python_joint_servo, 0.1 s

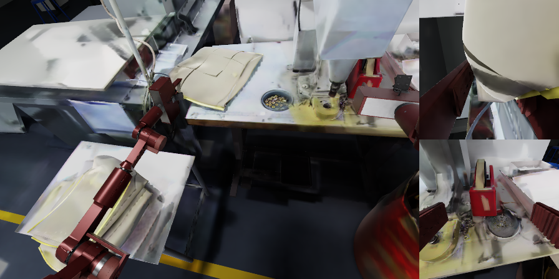R joints 38 64 -15 -93 18 70 99, 840 -276 129, 90 -12 -41, -13 -99 0, 92. L joints 16 85 -74 -62 7 13 69, 938 394 52, 98 -13 -14, -14 1 -99, 34. Base. Head 17 55. Camera 328 11 567, 54 29 -79, 24 -95 -18
right.servo_j([0.662, 1.118, -0.267, -1.615, 0.307, 1.223, 1.731])
right.gripper.move(0.092)
left.servo_j([0.277, 1.475, -1.283, -1.080, 0.129, 0.220, 1.198])
left.gripper.move(0.034)
base.move(0.000, 0.000, 0.000)
head.move(0.295, 0.960)

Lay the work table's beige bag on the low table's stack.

left.servo_j([0.369, 1.434, -1.272, -1.231, 0.116, 0.209, 1.204])
left.gripper.move(0.000)
base.move(0.000, 0.000, -0.002)
